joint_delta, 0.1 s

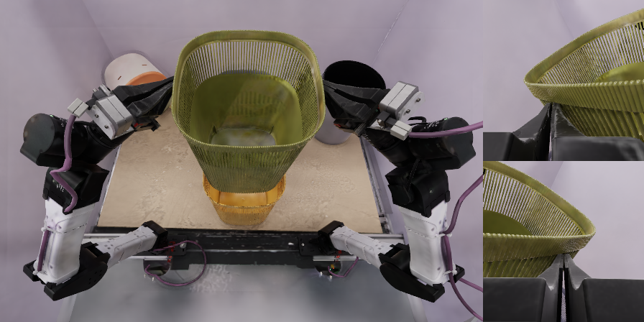R joints 31 57 102 -18 -24 -21, 169 -132 633, 48 78 40, 61 -63 49, 0. L joints -33 57 102 -16 24 21, 172 129 636, 47 -78 42, -60 -63 -49, 0. Camera -163 13 952, 48 -1 -88, 0 -100 1

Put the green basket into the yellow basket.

R511493468484506499500 L489491460488497496500
